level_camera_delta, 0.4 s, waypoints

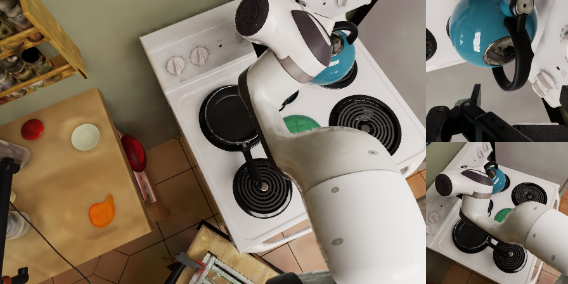R 275 555 446, 62 66 42, -34 -26 91, 87. Camera 791, 0 97 26, 100 0 0

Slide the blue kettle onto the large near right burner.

R541505534511518502499
